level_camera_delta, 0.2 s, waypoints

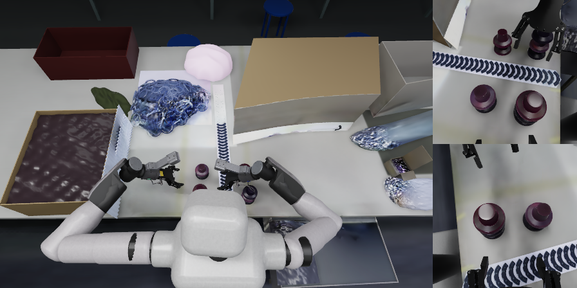R 46 1085 416, -58 80 14, 23 0 97, 70. L -156 1079 430, 60 78 19, 29 1 -96, 70. Camera 1252, 2 87 49, 100 -2 0

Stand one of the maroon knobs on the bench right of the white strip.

R478495487501499501500 L501500490499505502500
